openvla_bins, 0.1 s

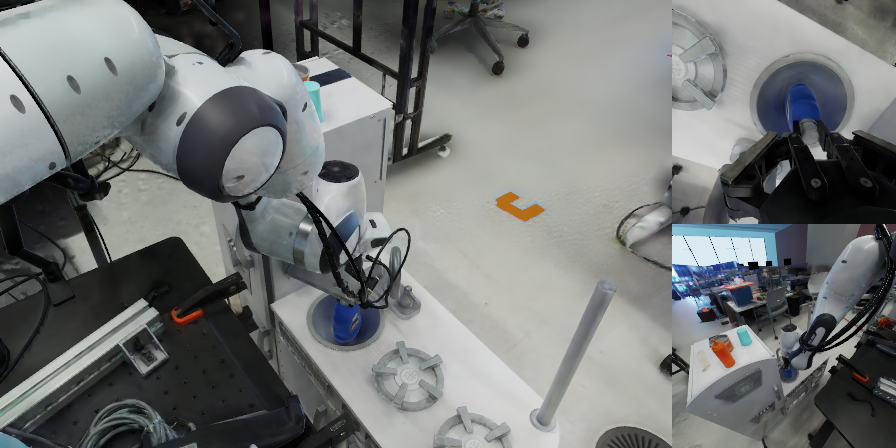R 21 149 1112, 5 68 73, -87 -33 36, 24. Camera 924, 0 -74 -67

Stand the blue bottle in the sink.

128 128 128 128 128 128 0
